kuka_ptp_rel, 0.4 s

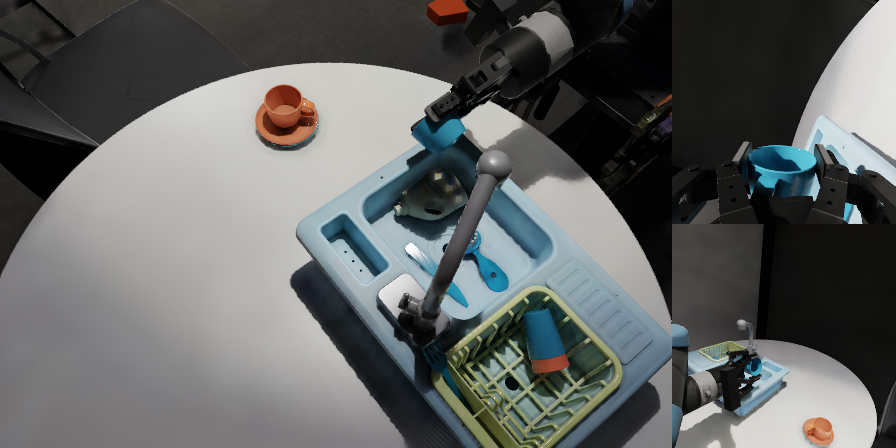R joints -214 -80 137 -52 61 -111, 550 -70 181, 99 -10 -8, -11 -30 -95, 54. Camera 925 178 753, -30 -34 -89, -75 67 0

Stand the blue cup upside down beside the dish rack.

PTP_REL {A1 20.71, A2 2.76, A3 -3.06, A4 0.24, A5 20.49, A6 37.35}
GRIP(13.9)
